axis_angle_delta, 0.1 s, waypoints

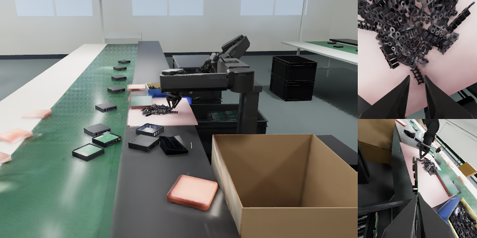R 126 -443 123, 50 76 -40, 82 -28 49, 2. L 321 -143 45, 14 -10 -99, -58 -82 0, 31. Camera 475 1723 650, -10 -93 -34, -99 10 0

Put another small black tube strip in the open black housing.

right position: 0.0 0.0 -0.1; rotation: -0.58 0.78 0.25 0.3; gripper: 0.0
left position: 0.4 0.1 -1.1; rotation: 0.34 -0.93 0.10 0.9; gripper: 3.2
